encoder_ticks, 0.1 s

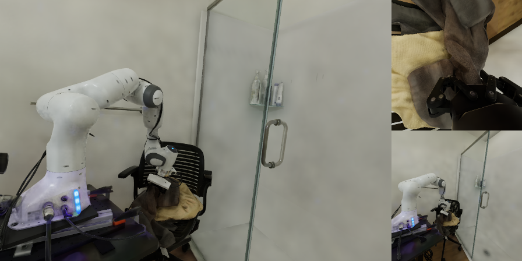R joints 10 61 11 -103 45 161 -68, 532 245 -53, -6 40 -92, -61 71 35, 75. Camera -196 -744 518, 73 67 -12, 68 -73 7
2160,2745,2172,880,2562,3879,1274,75

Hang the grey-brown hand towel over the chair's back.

2172,2765,2169,899,2558,3885,1279,75
